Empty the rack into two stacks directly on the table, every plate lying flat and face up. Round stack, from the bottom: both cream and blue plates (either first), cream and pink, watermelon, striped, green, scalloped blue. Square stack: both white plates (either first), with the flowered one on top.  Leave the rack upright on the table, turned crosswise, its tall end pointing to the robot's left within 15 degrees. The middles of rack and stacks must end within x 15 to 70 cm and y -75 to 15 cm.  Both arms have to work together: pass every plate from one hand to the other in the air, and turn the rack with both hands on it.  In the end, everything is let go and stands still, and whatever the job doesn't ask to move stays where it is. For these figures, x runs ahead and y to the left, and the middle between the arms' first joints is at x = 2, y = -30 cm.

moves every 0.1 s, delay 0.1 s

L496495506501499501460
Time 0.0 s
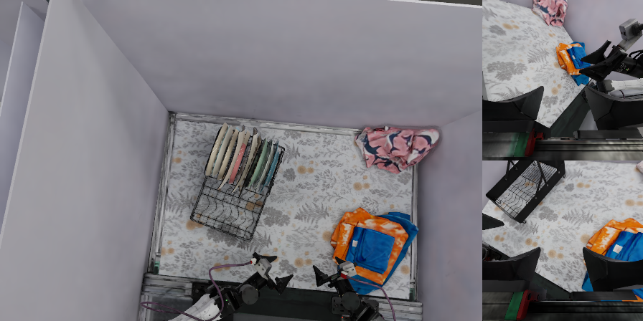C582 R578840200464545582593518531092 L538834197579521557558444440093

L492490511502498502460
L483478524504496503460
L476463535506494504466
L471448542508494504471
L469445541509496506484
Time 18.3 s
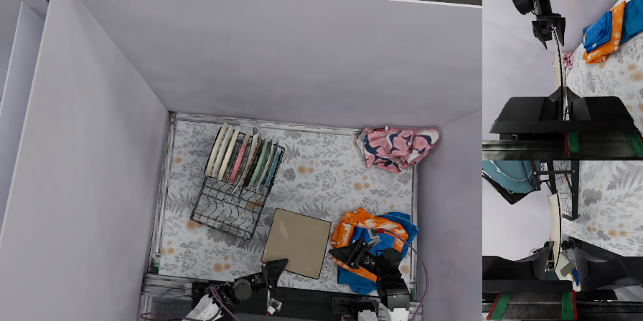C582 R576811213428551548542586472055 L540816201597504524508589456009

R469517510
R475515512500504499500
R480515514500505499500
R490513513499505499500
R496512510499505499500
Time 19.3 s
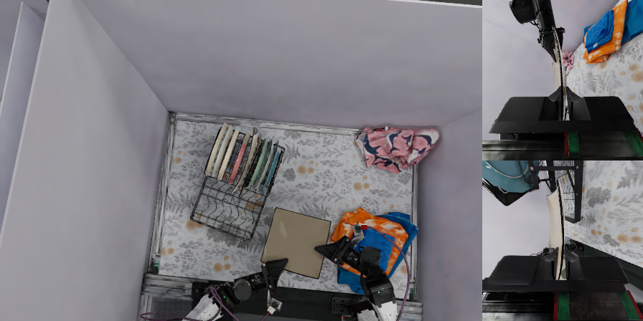C582 R566815216430551549541586470009 L539816202597503526509589456009

R500506500500500499491 L501501498
R500505499501499499491 L501500498
R500504498501499499491 L501500498
R500503498 L501499498
R500501498 L501498498
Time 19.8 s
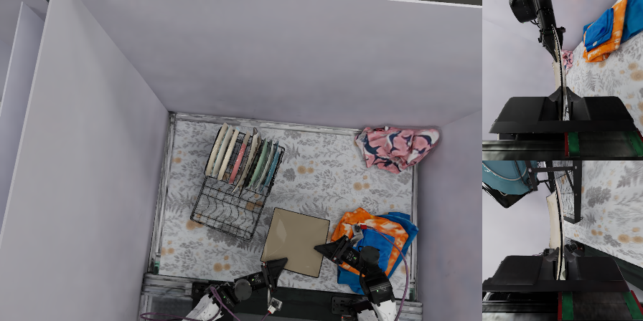C582 R565816216429551549540586469009 L539817202596505526508589455009

R500501498 L501498498
L501498498
R500501498 L501498498
L501498498
L501498498
L501498498
L501498499
L501498499
L501498499
L501498499
L501498499
L501498499
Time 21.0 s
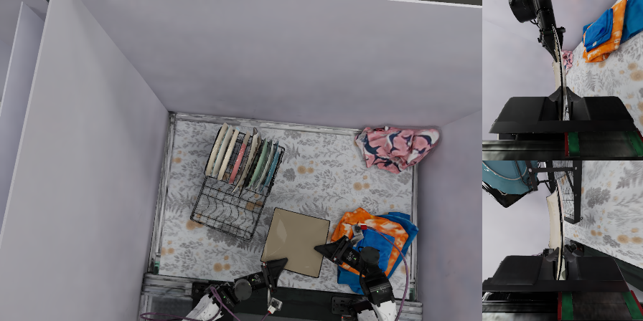C582 R565816216430551550541586470009 L539817202597505526508589455009

L501498499
L501497499
L500497499
L500497499501501499540
L500497499501501499540
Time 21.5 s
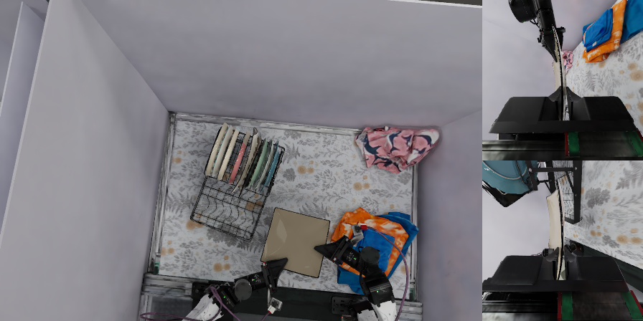C582 R565817216430551550542586471010 L540817201597504525508589455013

L500498500501501499537
R500494504 L498505504498498501505
R499492505501502503491 L497505506498496501500
R499491505501502503491 L497506507498495501500
R499491505501502503491 L497506507498495501500
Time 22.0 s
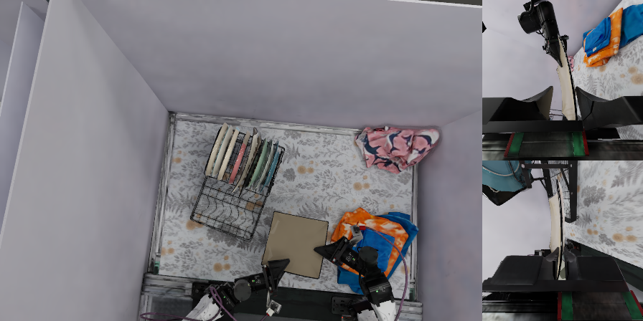C582 R566819215431554548545584470010 L541815200598501520508590457051

R499492505501501503491 L497506506498496502500
R499492505501501503491 L497506506498496502500
R499492504 L498507505497497502500
R499492503 L496506496497498502500
R499491502 L494505487498499502500
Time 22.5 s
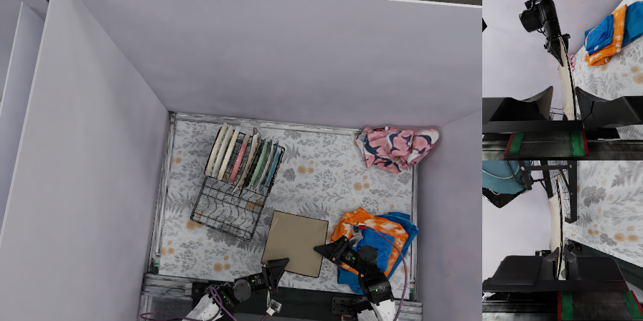C582 R566819215431554548543584468010 L540814201597501523509590458051

R502494508503500501491 L488501473497499502500
R505498515503501500491 L483501462495499502500
R511506532504501498491 L474500472490495502475
R518510547506502498491 L468502488483491503474
R522508558508503499491 L466511514474486507481
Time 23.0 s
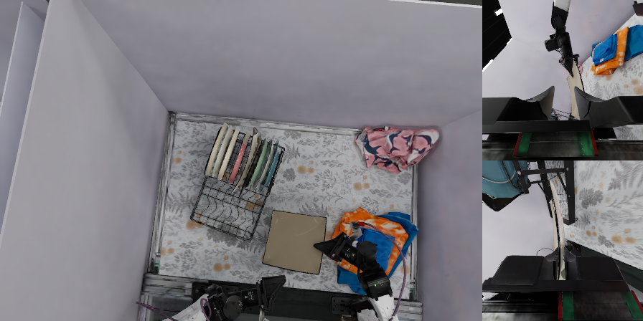C582 R568826221433558547546581464009 L531797187596481521526589463027

R522499563512502501491 L470522529468485510500
R519492564516501503491 L473530540464485511500
R517488565517499503491 L475532541462488509500
R517490564517499504491 L480533540461492507500
R517491563515498504491 L485535541460495505500
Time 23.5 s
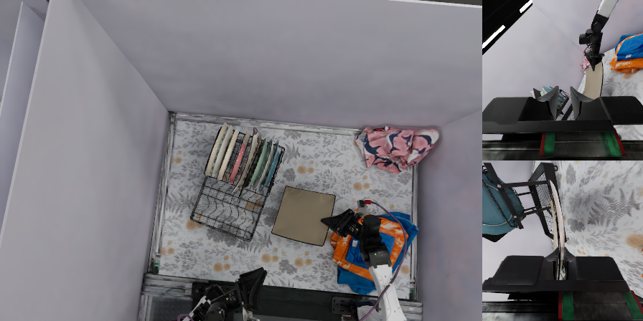C582 R579838245441560553548580463009 L514784201583477550547577458026

R517492562515498504491 L487538545458497502500
R517491561515497504491 L486539548457497499500
R517491560516497505491 L481537550457497496500
R517490560516497505491 L478535552457497493500
R516491557515497505491 L473535554458497490500
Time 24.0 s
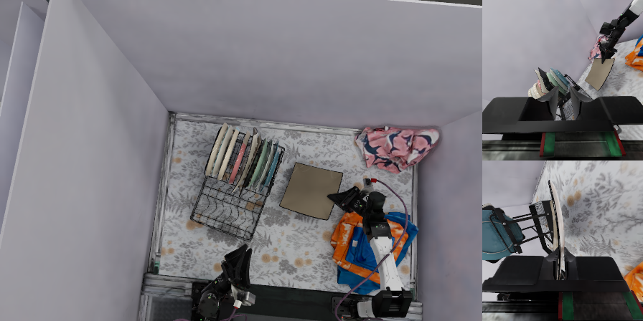C582 R590850269446559560550580466009 L501779222571485569561563451026

R514492554515497505491 L470536555458497488500
R508493541514496505491 L467537554459497486500
R503494530513495506491 L465535553461496484500
R498489517512495506491 L463536551462496483500
R494483511511494507491 L461537551462495481500
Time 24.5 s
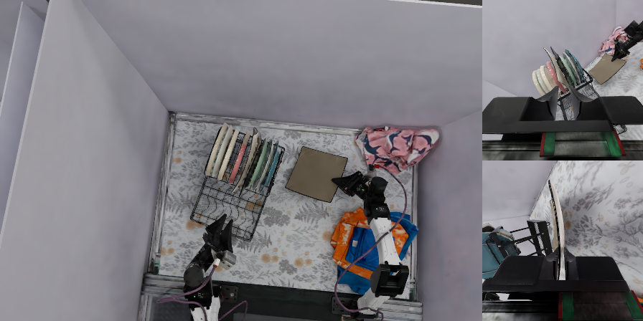C582 R596862283449558564551580468009 L484777247559495580574542448026

R492473507511494507491 L460536549463495480500
R492468505511494507491 L459539550464494479500
R492469503509494507491 L460543549464495479500
R492471501508494507491 L462546547464495478500
R492472500507495507491 L474547541467496480500
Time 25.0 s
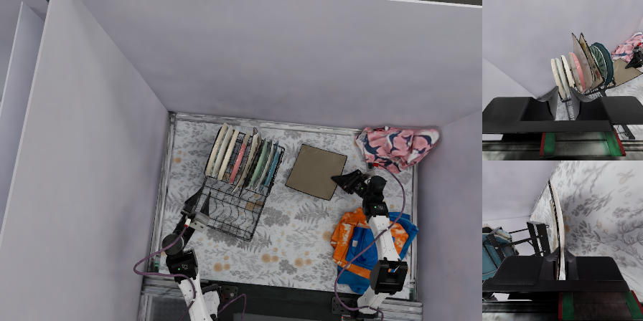C582 R596863285448555566551581472009 L465775270549501587585522453026

R493472500507495507491 L486548534470498481500
R493473500506495506491 L500548522473500485500
R494476499505496506491 L505545514476500487500
R495480498503497504491 L507544505478501489500
R496483499502499503491 L508543501478501490500
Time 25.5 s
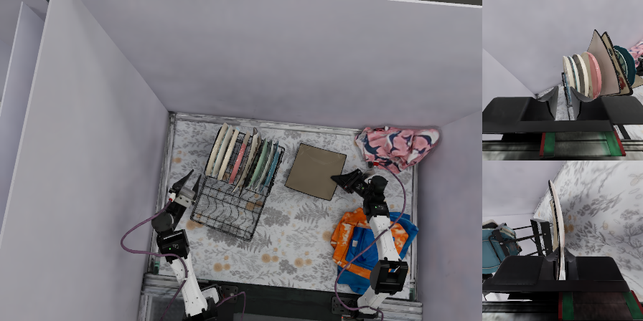C582 R595860285443550565548585477009 L461777280546504589588511454026

R498486499 L506542499479502491500
R499487500 L505542499479501491500
R500488501 L506544499479502491500
R500489501 L505545499479502491500
R501493501 L505543499480502492500
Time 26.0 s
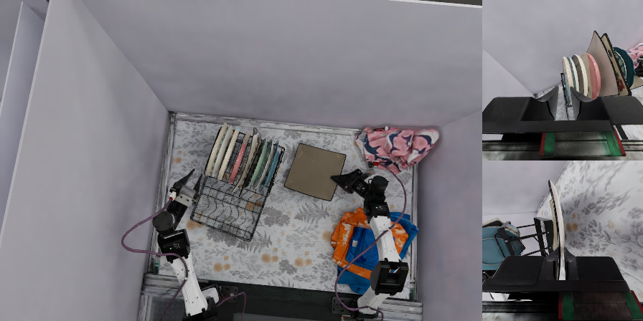C582 R594857285442548566546586478009 L461778281546505589588508454026

R500498501 L505538497482502493500
R501502501 L504529494485501494500
R501504500 L504521492488501496500
R501504500 L503515493491501497500
R501504500 L503512494493501498500
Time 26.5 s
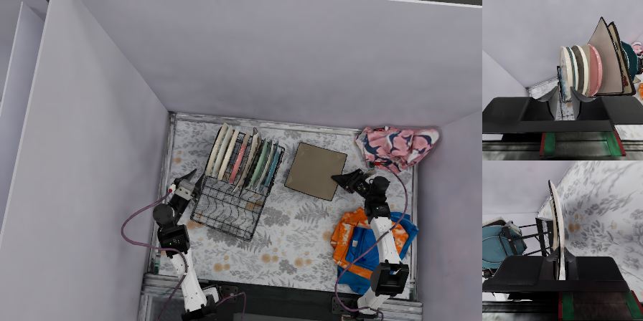C582 R594855285442547566546586479009 L462786281547514587588498453026

R500504500 L502507496496501499500
R501504500 L502503497
R501504500 L501499498
R500504500 L501498499
R500503500 L501497499
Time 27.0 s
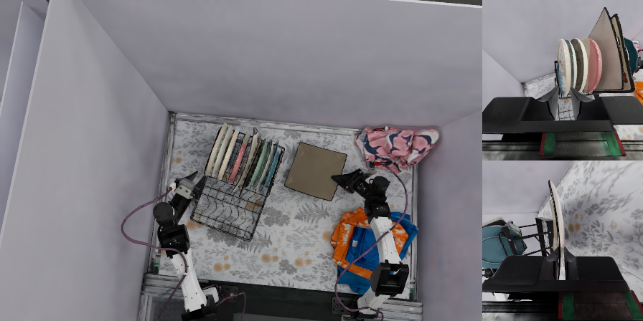C582 R594855285442548566546586479009 L462789280547517586588494453026

R500503501 L501497500
R500503501 L500497500
R501502501 L500497500
R501503501 L500497500
R501503501 L500497500
R500503501 L500497500
R500503501 L500497500
R502508500501502499491 L503497504
R504512500502504499491 L507498508
R504521500503505499491 L513499516
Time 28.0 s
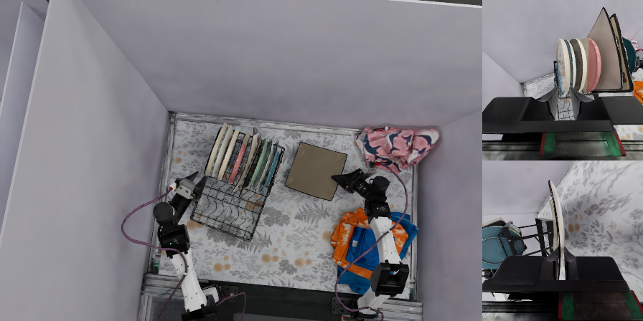C582 R595855285443548567547586479009 L463788280548517586587494452026

R504529498503506499491 L516499523
R504533497501505499491 L512501527501497501500
R505532498500504499491 L506504528500496500500
R505529499 L501506526499495499500
R505532499500502499491 L500504526500495499500
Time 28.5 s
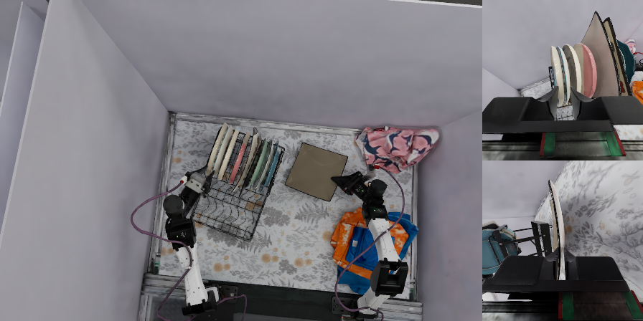C582 R596862285447548570548585478009 L470788286551516585586497449026

R505540496498502498491 L501506529499496499500
R506547495495502498491 L499505532499496499500
R508550493494502497491 L495504531500495499500
R509551493495501497491 L493508528498495499500
R509549493495501495518 L492511521497495499500
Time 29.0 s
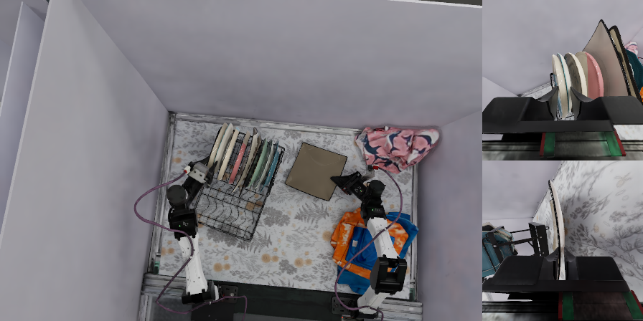C582 R597867285448549570549584477009 L473787294552514584585498448026

R509551492494501494518 L490513516496494499500
R509554490492501492516 L490515512496494499500
R508559488490502491500 L490516511495494499500
R510554487490502491500 L490516511495494499500
R511549486489502492500 L490516511495494499500
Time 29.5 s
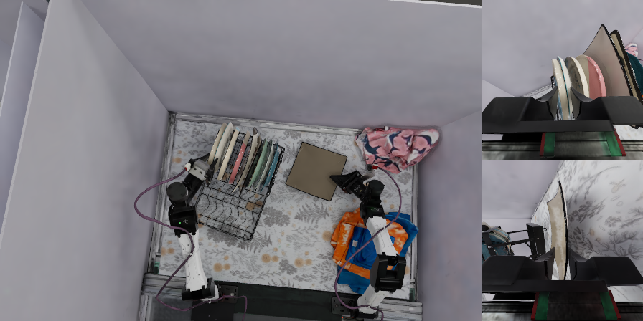C582 R598870286450548572551584479027 L473786296552513584585497447026

R519539482490502493500 L490516510496494500500
R524531478489502494500 L491516509496495500500
R532519474489502495500 L492515508496496500500
R537507470489502495500 L494515506496497500500
R533498470490501496500 L494515506496497500500
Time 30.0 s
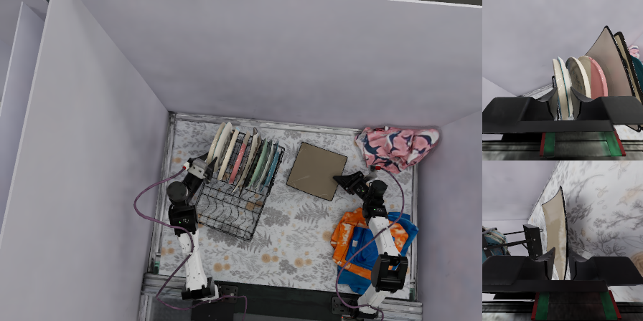C582 R605870285452551572553582477026 L472786297550513585586496450026

R525495470491499496500 L494515506496497501500
R513508474491498497500 L494515506496497501500
R505528475487498497500 L494515506496497501500
R502544476484499498500 L494515506497498501500
R502549477483500498500 L495515506497498501500
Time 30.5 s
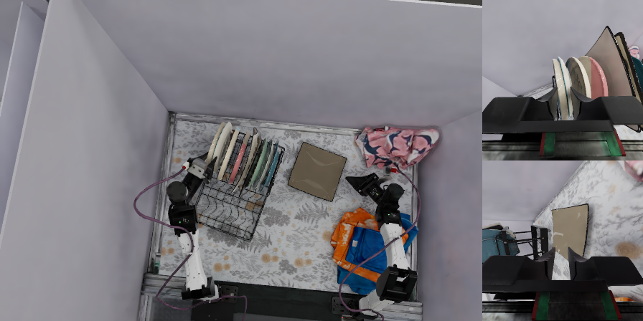C582 R610856283453547575554583482026 L472786297550513586586496450026

R502547478484500498500 L495515506497498501500
R503547479485500497500 L495515506497498501500
R502545480485500498500 L495515506497498501500
R502541482487501499500 L495515506497498501500
R503534487489502499500 L495515506497498501500
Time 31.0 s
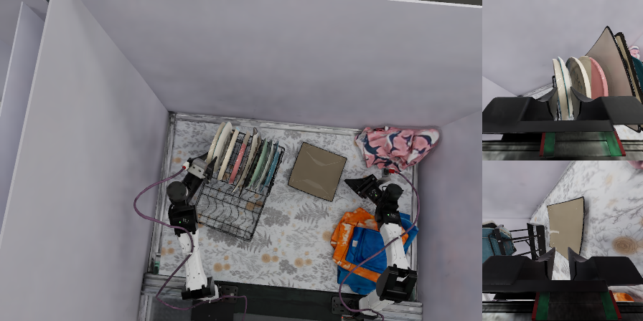C582 R610861279452552571555580478026 L472786297550513586587496450026

R503525492492502499500 L495515506497498501500
R504513498496502499500 L495515506497498501500
R503503501 L495515506497498501500
R502497502 L495515506497498501500
R501496502 L495515506497498501500
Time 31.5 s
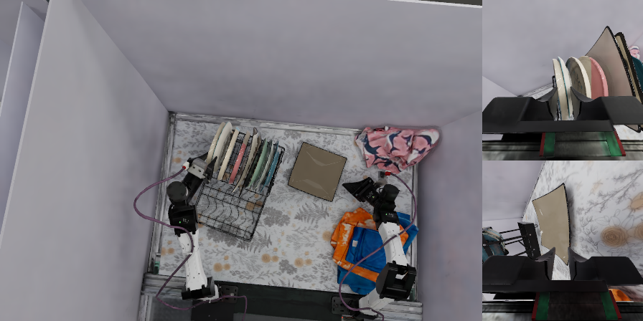C582 R611868277454558567556578471026 L472786297550513586587496450026

R499496502 L495515506497498501500
R499496502 L495515506497498501500
R499496502 L495515506497498501500
R499496502 L495515506497498501500
R499496502 L495515506497498501500
R499496502 L495515506497498501500
R499497501 L495515506497498501500
R499497501 L495515506497498501500
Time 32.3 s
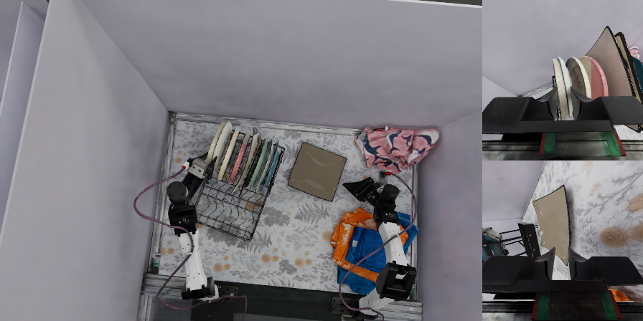C582 R611868277454558568556578472026 L472786297550513586587496450026

R499498500 L495515506497498501500
R499498500 L495515506497498501500
R499498500 L495515506497498501500
R499498500 L496513504497498501500
R499498500 L498511502497498501500
L501508499497498501500
L504505496497498501500
L503503490497498501500
L502501484497498501500
L496501475497499502500
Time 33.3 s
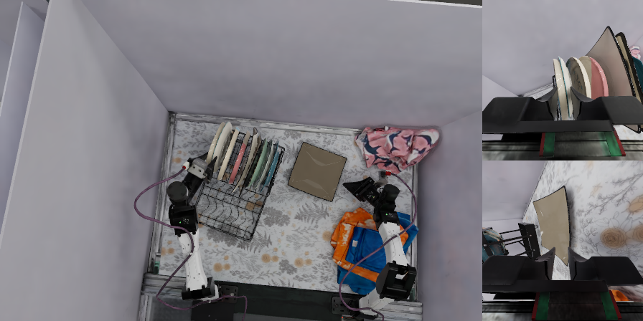C582 R611868277454557568556578472026 L472786297549514586587496451026

L490501467497499502500
L485500459498500502500
L482497455
L482493456501502502500
L485488457502504503500
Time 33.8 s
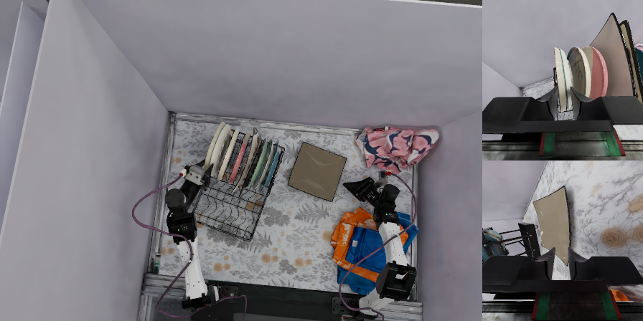C582 R611868277454557568556578472026 L467790289545518588589494456026

L494486467503505503500
L503485476504506502500
L517484486505508501500
L523484493506508501500
L525484496506508501500
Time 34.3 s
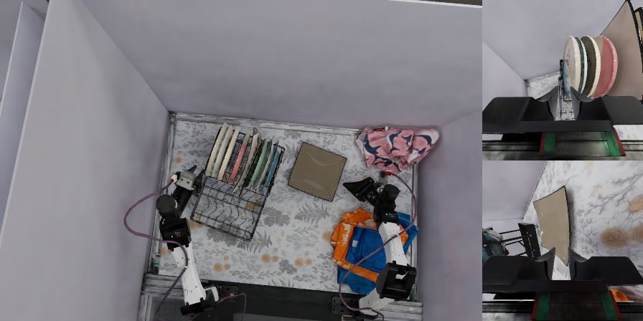C582 R611868277454557568556578472026 L461792286541521589591494459026

L523485498506508501500
L518485497506507501500
L518484495506508500500
L517481493506508500500
L517478491507508500500
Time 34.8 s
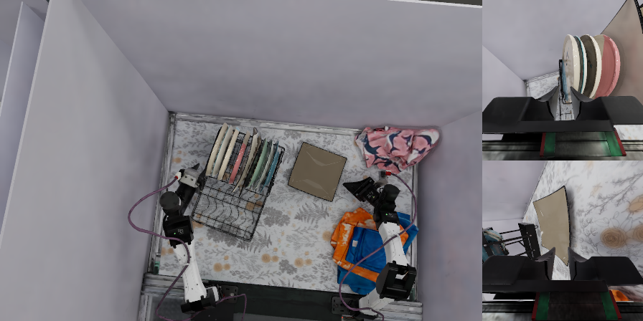C582 R611868277454557568556578472026 L463794288540522589591495460026

L517478491507508500500
L517478491507508500500
L517478491507508500500
L516480490506508500500
L515482490505508500500
L515483490504507499500
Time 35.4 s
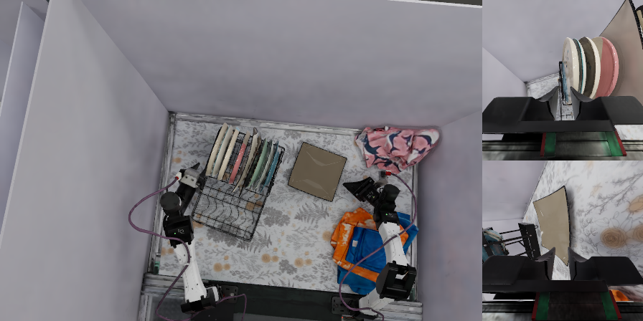C582 R611868277454557568556578472026 L463792289541520589591497459026

L514484490504507499500
L513485490503506499500
L513486490503506499500
L512489491502505498500
L512492492501505498500
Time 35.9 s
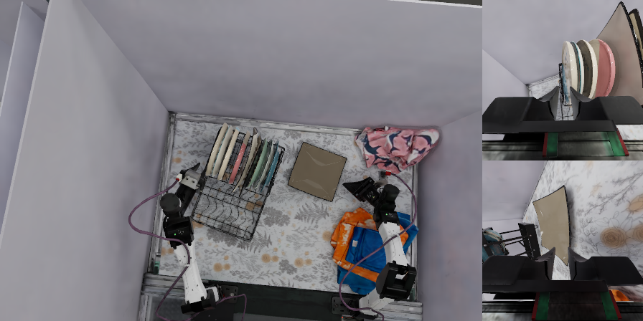C582 R611868277454558568556578471026 L463790288542518589590500457024

L511494493500505498500
L511497494499504498500
L497503501498498499500
L476515511495490500500
L470523516494487501500
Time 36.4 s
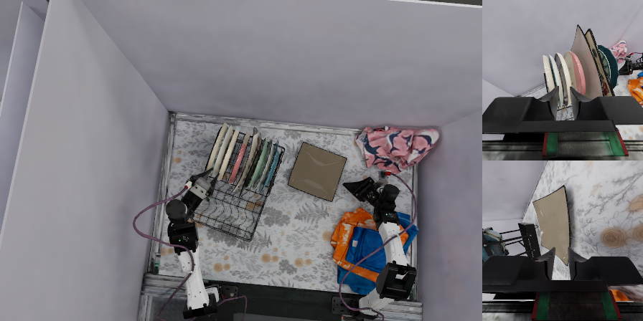C582 R611868277454558568556578472026 L475782282557512582582500443024

L472523516494488501500
L477522516494489501500
L484521514495492501500
L490515510496494501500
L494506504499496501500
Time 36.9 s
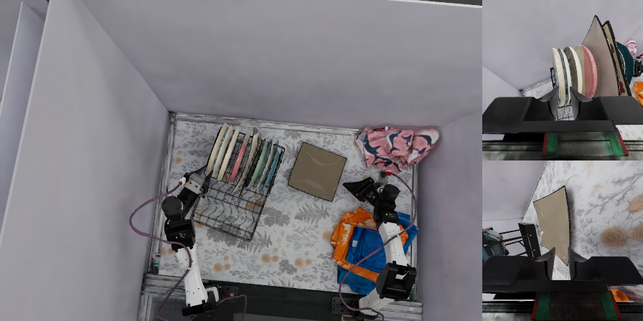C582 R611868277454557568556578472026 L468788286549516585587497451024

L497500500
L499498499
L501498498
L502497498
L502496498
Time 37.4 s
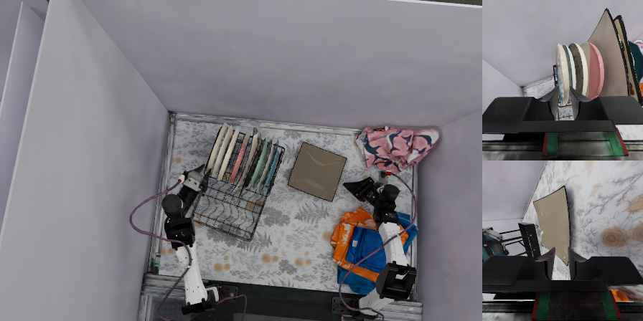C582 R611868277454557568556578472026 L467790286547518587588496453024

L502494498
L502494498
L502494498
L502494498
L502494498
L502494497
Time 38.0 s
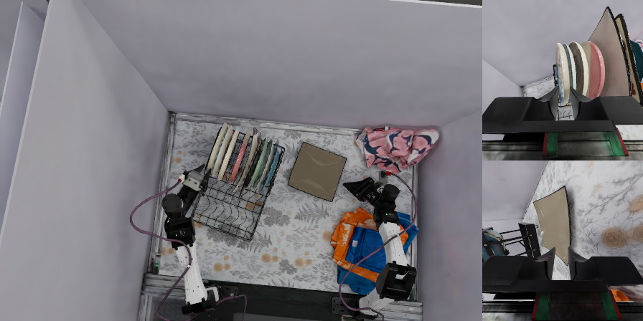C582 R611868277454557568556578472026 L467789287547517587588497453024

L502495498
L501497498
hold
hold
hold
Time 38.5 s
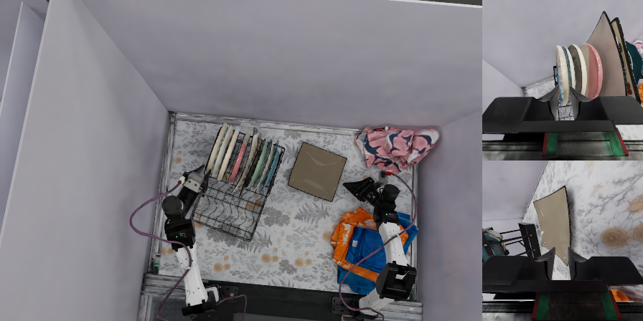C582 R611868277454557568556578472026 L467788286547516587588498453024

L500501501499501499500
L500502503498501498500
L502502508
L503503513498500498500
L506504518
L506508523498500498500
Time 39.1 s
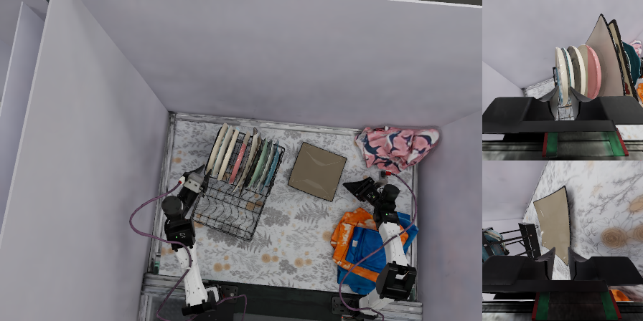C582 R611868277454557568556578472026 L468786286548515587588499452024

L507512530497499497500
L506512535497499498500
L503509535497498498500
L501508531498497498500
L501513522496497498500
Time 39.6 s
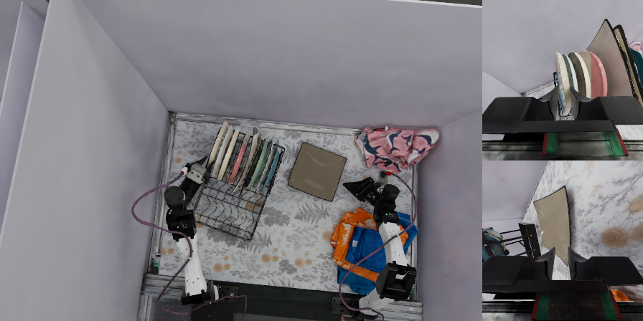C582 R611868277454557568556578472026 L470786295550514585586499449025

L499516516495497498500
L497516514495496498500
L497516514495496498500
L497517514495496498500
L497516514495496498500
L496517513495497498500
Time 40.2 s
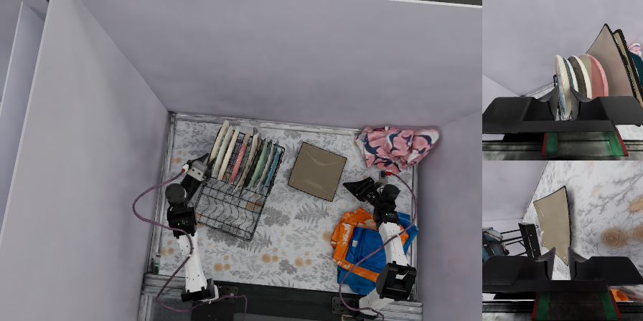C582 R611868277454557568556578472026 L471786296550513585586499449025

L497517511495497499500
L497518509495497499500
L497519508495497500500
L497519507495498500500
L497519507495498500500
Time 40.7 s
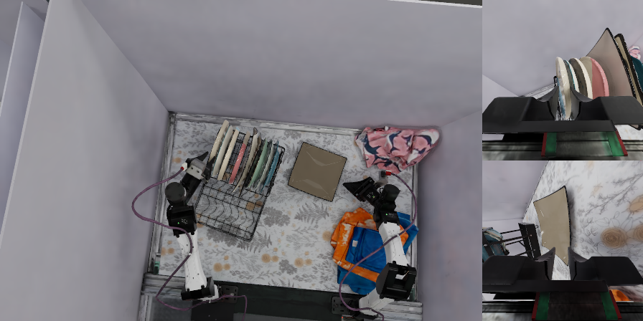C582 R611868277454557568556578472026 L471785297550512586587497450025

L497519507495498500500
L497519507495498501500
L497519507495498501500
L497519507495498501500
L497520506495498501500
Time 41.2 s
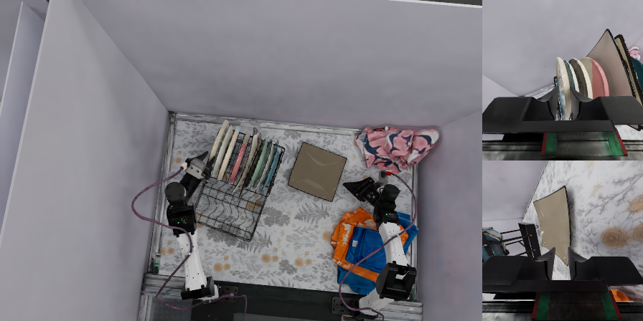C582 R611868277454557568556578472026 L471785297550512586587497450025

L500500500500500500500
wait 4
L501501499
L503500498
L504500498
L504499497
L504500497
L502500497
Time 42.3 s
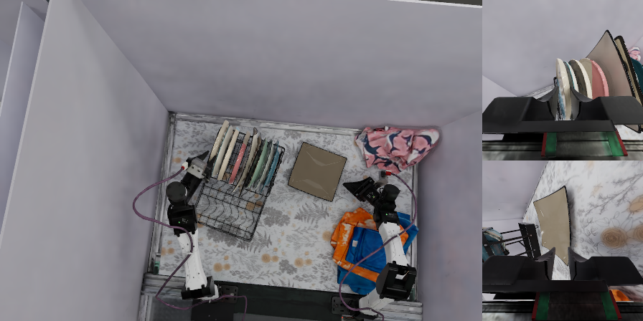C582 R611868277454557568556578472026 L472784297550512586587497450025

L501500497
L501500497
L501500496
L501500497
L501500497
L501500497
L501500497
L501500497
L501500497
L501500497
L500500497
L500500497
L500500497
L500500497
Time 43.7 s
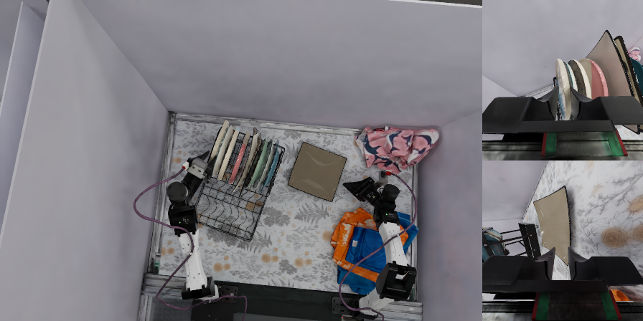C582 R611868277454557568556578472026 L472784297549512586587497451025

L500500498
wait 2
L501500498
L503500497
L503499497
L503499497
L503499498
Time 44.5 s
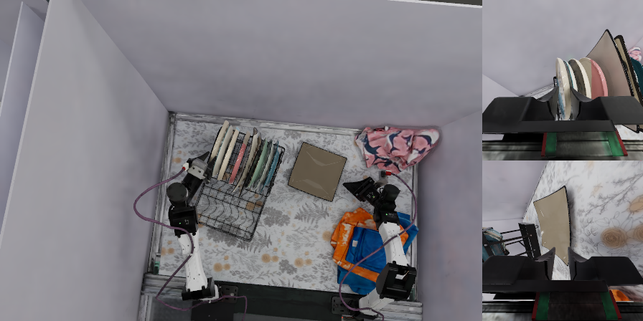C582 R611868277454557568556578472026 L472785297549512587587497451025

L503499499
L503499499
L503499499
L503499499
L503499499
L503499499
L503499499
L503499499
L503499499
L503499499
L502499500
L502498500
L502498500
L502498500
L502499500
L502499500
L501499500
L501499500
L501499500
L502500500
L502501500
L503504501
L503507502499500500500
L502509504
L502513506497500500500
L500515509496499501500
